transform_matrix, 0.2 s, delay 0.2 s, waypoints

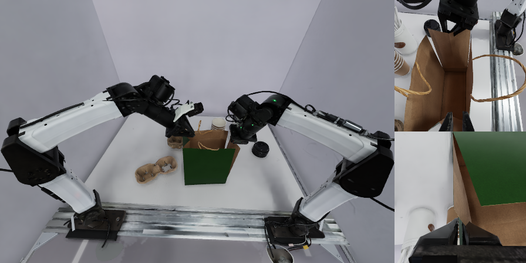R 256 -151 252, 36 16 -92, -8 99 14, 4. L 207 32 337, 8 -75 -66, -99 -12 1, 10. Camera -177 12 696, 74 0 -67, 3 -100 3
right matrix: -0.931 -0.082 0.357 0.256 -0.025 0.986 0.162 -0.151 -0.365 0.142 -0.920 0.252; gripper: 0.004
left matrix: 0.084 -0.993 0.079 0.207 -0.655 -0.115 -0.747 0.032 0.751 0.011 -0.660 0.337; gripper: 0.010

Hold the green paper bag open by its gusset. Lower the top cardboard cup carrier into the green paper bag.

right matrix: -0.932 -0.081 0.354 0.255 -0.024 0.987 0.162 -0.152 -0.363 0.142 -0.921 0.253; gripper: 0.003
left matrix: 0.087 -0.992 0.088 0.222 -0.658 -0.123 -0.743 -0.002 0.748 0.007 -0.663 0.307; gripper: 0.009
